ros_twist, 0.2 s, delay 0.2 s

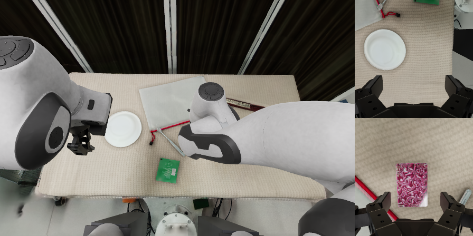R 438 -64 63, -1 0 -100, -94 34 1, 70. L 328 253 312, 1 2 -100, -100 1 -1, 85. Camera 164 26 835, 39 -1 -92, 5 -100 3

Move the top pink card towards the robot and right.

right_twist: {linear: {x: 0.004, y: -0.005, z: -0.036}, angular: {x: 0.00, y: 0.00, z: 0.00}}
right_gripper: {position: 0.070}
left_twist: {linear: {x: 0.000, y: 0.000, z: 0.000}, angular: {x: 0.00, y: 0.00, z: 0.00}}
left_gripper: {position: 0.085}
